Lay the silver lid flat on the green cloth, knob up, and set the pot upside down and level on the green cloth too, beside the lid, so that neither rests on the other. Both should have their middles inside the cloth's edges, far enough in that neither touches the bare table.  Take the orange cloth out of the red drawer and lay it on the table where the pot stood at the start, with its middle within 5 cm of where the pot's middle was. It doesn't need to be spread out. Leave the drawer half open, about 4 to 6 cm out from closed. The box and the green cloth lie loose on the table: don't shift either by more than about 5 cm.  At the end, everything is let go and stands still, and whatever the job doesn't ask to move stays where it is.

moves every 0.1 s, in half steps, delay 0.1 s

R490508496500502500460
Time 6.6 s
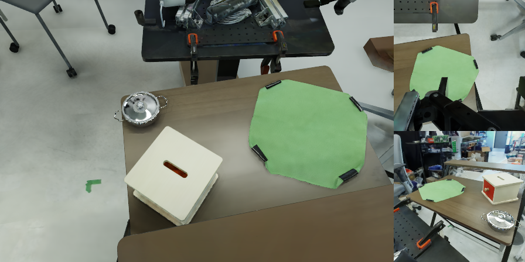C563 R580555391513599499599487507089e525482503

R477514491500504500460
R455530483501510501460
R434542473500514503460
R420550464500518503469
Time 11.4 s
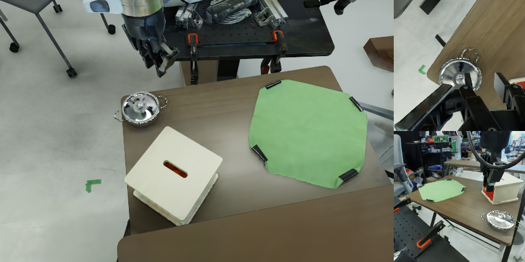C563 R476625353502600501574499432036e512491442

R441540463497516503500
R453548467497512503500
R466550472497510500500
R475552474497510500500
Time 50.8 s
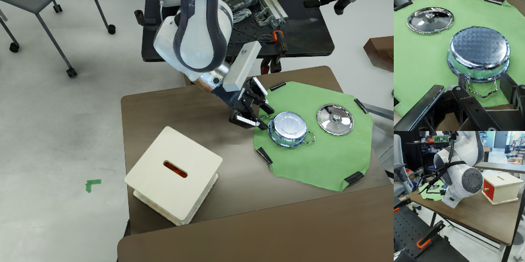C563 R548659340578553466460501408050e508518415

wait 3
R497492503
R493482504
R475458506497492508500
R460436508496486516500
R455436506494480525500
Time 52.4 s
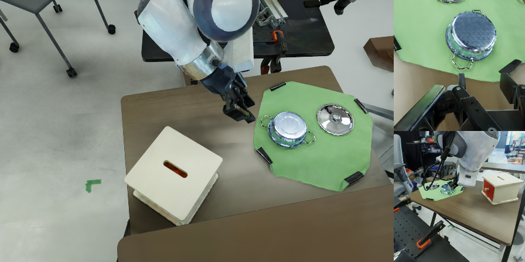C563 R534646338562576481495480402050e515506423

R462494476486470545500
R460494474486470545500
R460494474486470545500
R463492474486468545500
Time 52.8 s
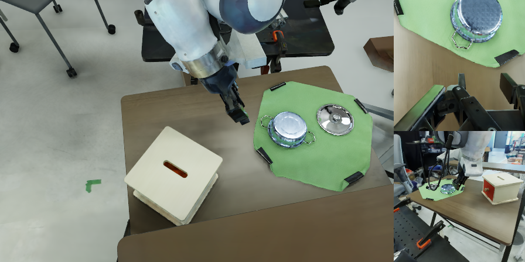C563 R528645336548587484515474405050e519504424

R463492474484468544500
R463490474483468545500
R463490474483468545500
R463490477483468545500
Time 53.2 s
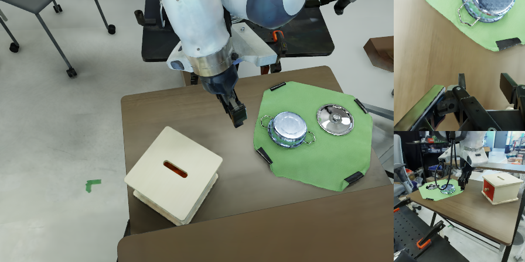C563 R522644333531594485536474411050e523503425

R465490481484468544500
R465488481484468544500
R466486483484466544500
R466486483484466544500
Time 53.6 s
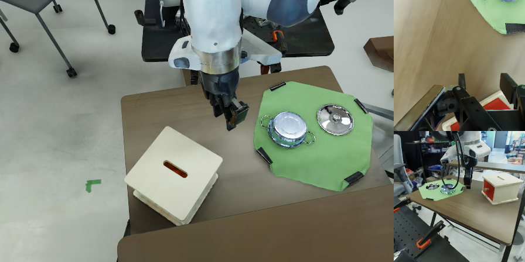C563 R516642330513597482555478420050e528502426

R468486482484466544500
R468486482483468542500
R472488480483470540500
R479492484487476532500
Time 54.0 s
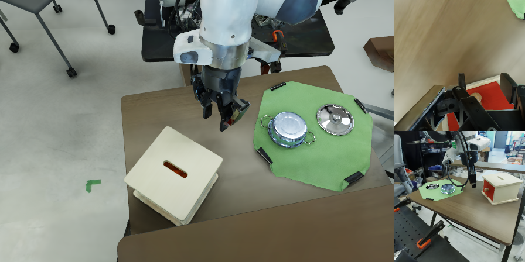C563 R510640328496597476571486431050e533502426

R484496484489478528500
R485498482489480525500
R485500479489480525500
R485502479489480525500
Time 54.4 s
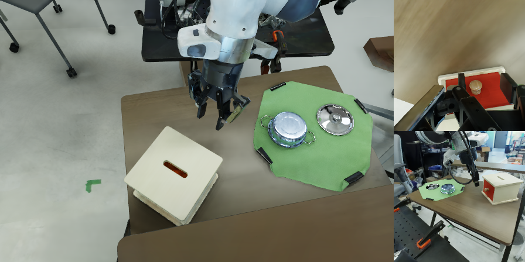C563 R507638327487595471579492439050e537502427

R489504480491484520500
R493504482493484518500
R492502480493484518500
R494502480493486516500
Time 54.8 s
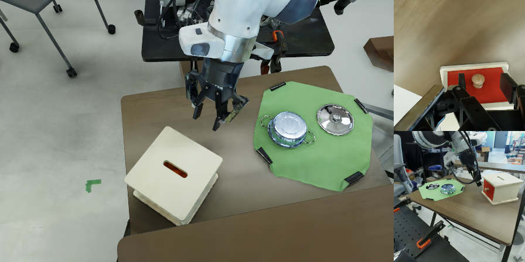C563 R505638326482593468582497443050e539503427

R497504483494490511500
R501504484494490508500
R501504484496492507500
R503504486496492507500
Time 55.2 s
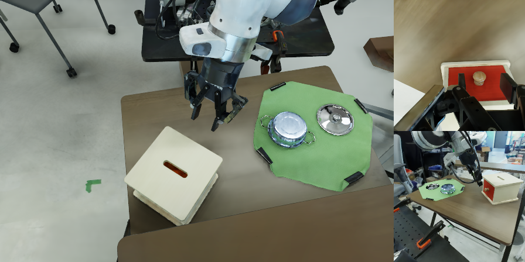C563 R505637326480592467583499444050e541503426

R503504486496492507500
R501504487496492507500
R501504490497494506500
R500502494
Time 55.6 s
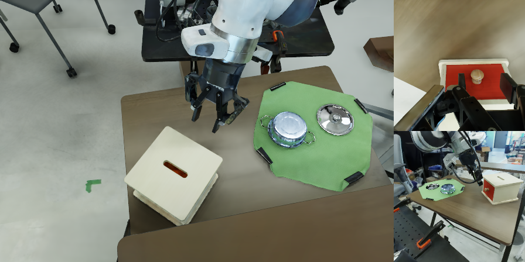C563 R505638325478591465585500447050e541504426

R499500496
R499498496
R499496496
R500498497
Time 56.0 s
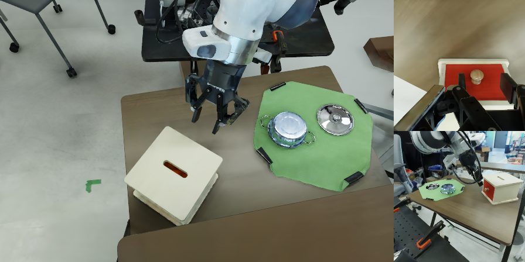C563 R505638324478591464585501448050e542505425

hold
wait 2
R499508496
R496514490
R487532479
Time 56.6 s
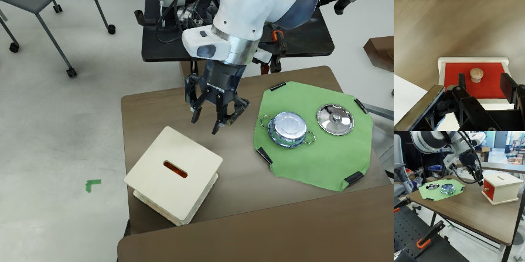C563 R505638324477591464585501448050e542505425

R485546470
R482552467501502499500
R485544470
R490538473
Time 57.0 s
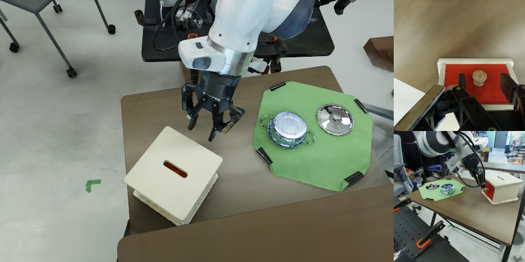C563 R502643321477591465585501448050e541509421

R496534476
R497530477
R497526480
R496524484
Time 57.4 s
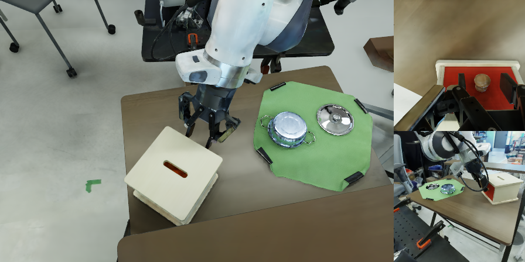C563 R501647318477591466585502448050e540513418

R497520486
R497520486
R497520486
R499516487
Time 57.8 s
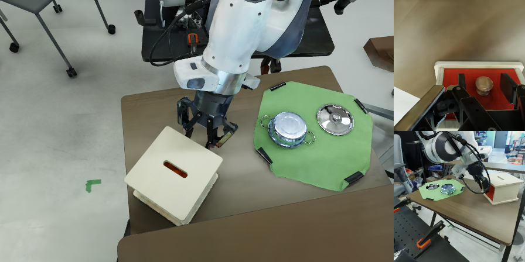C563 R500650317477591466585502447050e539515416

R500512492
R501506493
R503504494
R504502496
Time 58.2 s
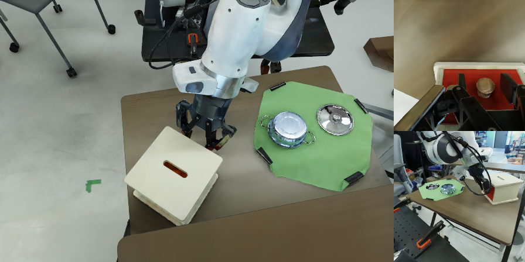C563 R499651316476591466585502447050e539517415

R504504496
R503504497
hold
hold
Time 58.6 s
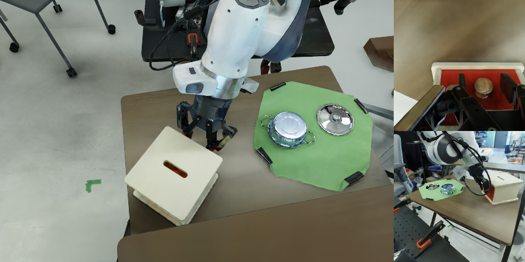C563 R500652316477591465585501447050e538517415

hold
R503500500499502499460
R501500501499500499460
R500500500500500500460
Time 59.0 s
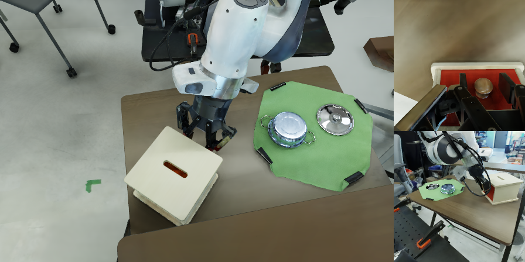C563 R500652315478591465585500447042e538517415

R499500501500500500463
R499500501500500500472
R499498501500500500477
R499498501500500500477
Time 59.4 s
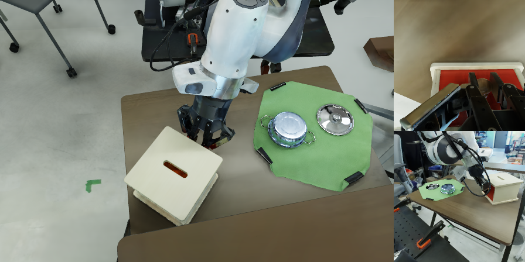C563 R500652315478591465585500447023e538517415

R499498501500500500477
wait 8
R501498504
R503498508
R513498524
R522498540
R535498561
R548498579
R552498586
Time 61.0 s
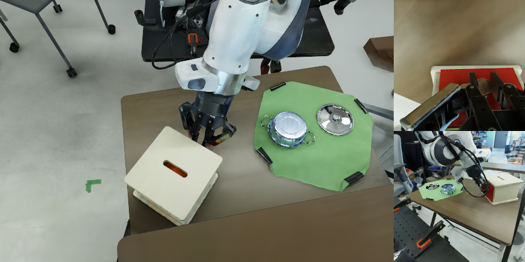C563 R502652318478590463585500448024e539516416

R551498582
R545496574
R534496557
R530496547
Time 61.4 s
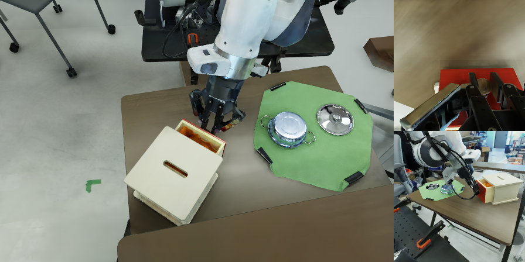C563 R507652327478590463586500448024e542512419

R524496541
R524496538
R523496537
R521496535
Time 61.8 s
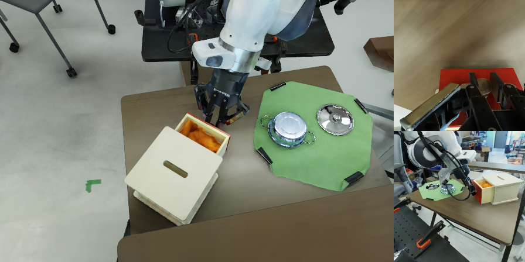C563 R509652331478590463586500448023e544511420

R521496533
R520496531
R520496531
R517496526
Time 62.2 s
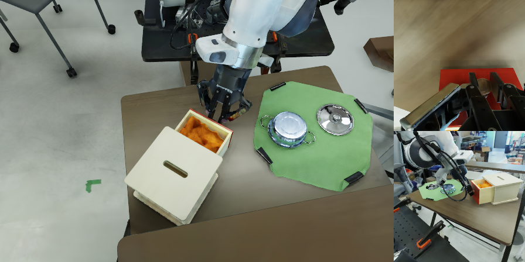C563 R511652333478590463586500448023e545510421

R514496523
R513496518
R511496517
R510496516
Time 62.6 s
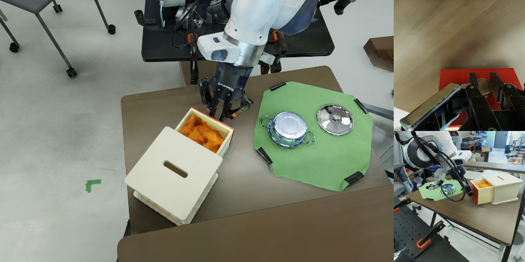C563 R512652335478590463586500448023e545510422

R510496516
R508496514
R507496510
R503496506
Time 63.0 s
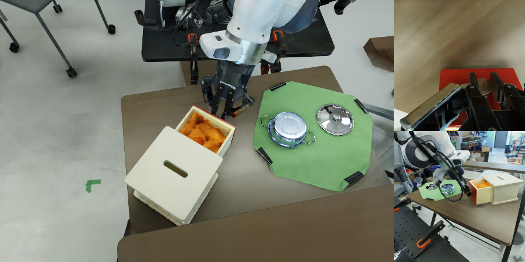C563 R513652336478591464585500448023e546509423

R499496501
R496496499
R497498497
R497498497
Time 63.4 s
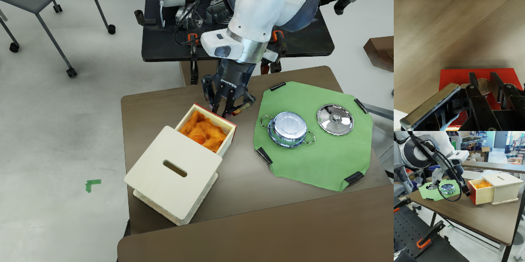C563 R513651337478591464585500447023e547509423

hold
hold
hold
hold
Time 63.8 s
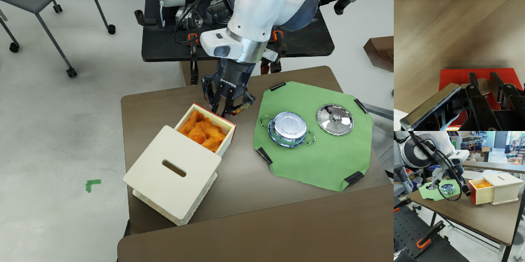C563 R513651337478591465585500447023e546508423

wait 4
R501500496
R503500497
R503500497
R503500497
R503500497500500500521
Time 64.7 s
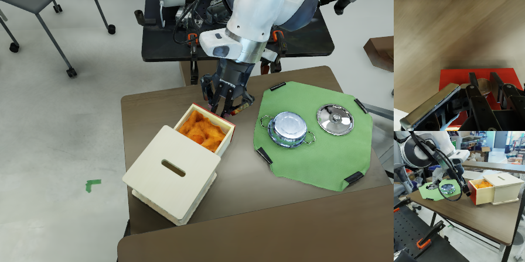C563 R512651337478591465585500447023e546508423

R503500497500500500521
R503500497500500500521
R503502500500500500513
R501504504
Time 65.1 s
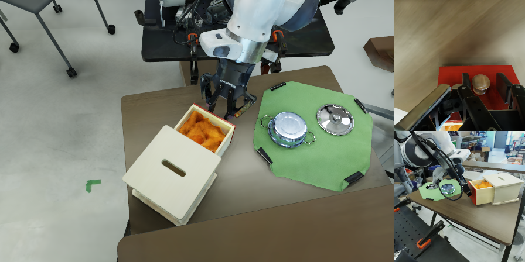C563 R513651336478591464585500447042e546508423

R501506504
R501506504
R501504504
R500504503
R499504504
R499504504
R499504504
R501490507
R504476510
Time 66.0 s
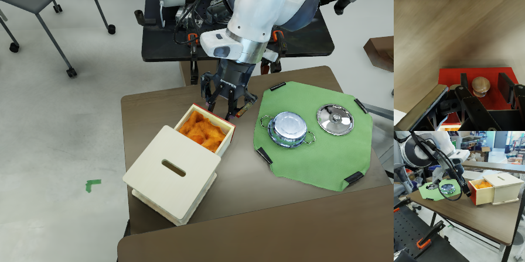C563 R513651337478591465585500447045e546508424

R515434524
R525392540
R520382531513500490500
R514386517526500480500
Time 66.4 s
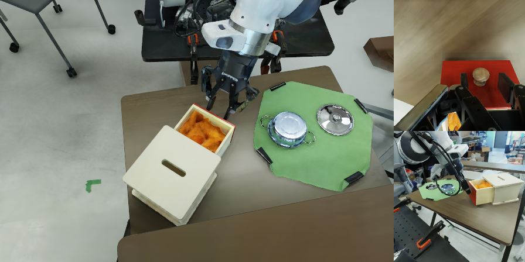C563 R513644338476591465585502447045e548504428

R489418489535500473500
R465444465537498475500
R461466457527494482500
R463488452523494486500
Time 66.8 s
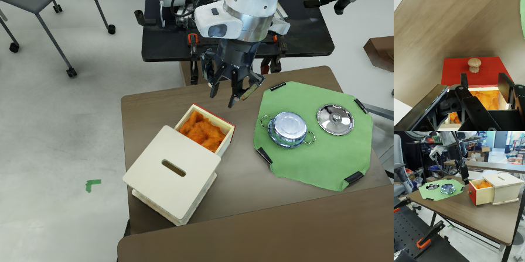C563 R513633338488598481583500445045e543496436

R476504456520494489500
R485514456518494490500
R486518455516494493500
R485518456513494493500
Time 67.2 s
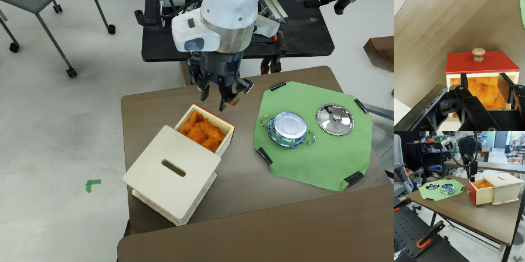C563 R509631335495600492583500445045e538498432

R487516462510494496500
R489518466507494496500
R490518467507494496500
R490520470507494496500
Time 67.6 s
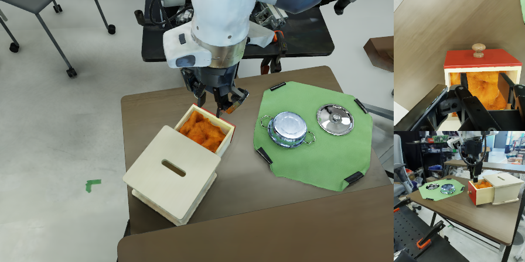C563 R508632332498600498584500445045e537501428

R489520469506496497500
R490516473503496497500
R493512476
R496510482
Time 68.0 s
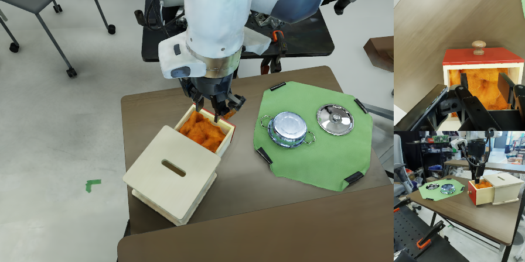C563 R507634330500600500584500445045e536504425

R497506483
R497506486
R497506486
R497506489
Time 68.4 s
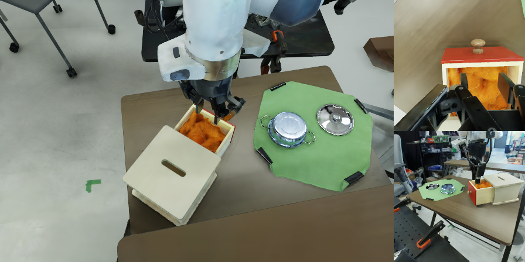C563 R507634329500600501584500446045e536505424

R497506492
R499504496
hold
hold
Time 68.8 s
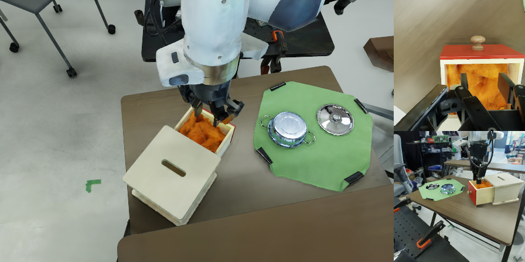C563 R506635328500600501585500447045e536506423

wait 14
R499510501
R497524500
R497536500
R496544499
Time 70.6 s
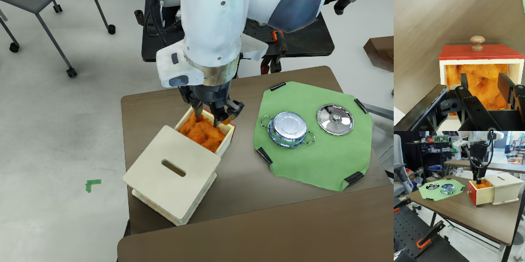C563 R507636328501600501584499447045e536506423

R494550494
R494552491
R493552487
R493552487496498504500
